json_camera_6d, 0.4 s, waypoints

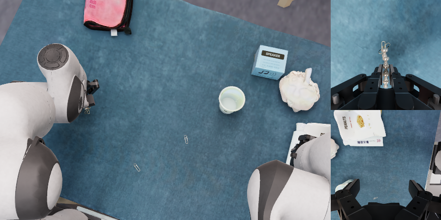R 287 139 938, -1 23 97, -29 93 -23, 85. L -251 -42 1237, 0 24 97, -96 27 -7, 11. Camera 1258, 0 -24 -97
{"right": {"position": [0.287, 0.139, 0.938], "rotation": [0.956, 0.288, -0.063, -0.294, 0.928, -0.226], "gripper": 0.085}, "left": {"position": [-0.251, -0.042, 1.237], "rotation": [0.278, 0.933, -0.228, -0.961, 0.269, -0.069], "gripper": 0.011}}

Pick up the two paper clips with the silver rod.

{"right": {"position": [0.287, 0.139, 0.938], "rotation": [0.956, 0.288, -0.063, -0.294, 0.928, -0.226], "gripper": 0.085}, "left": {"position": [-0.292, -0.034, 1.244], "rotation": [0.269, 0.928, -0.258, -0.963, 0.260, -0.067], "gripper": 0.000}}
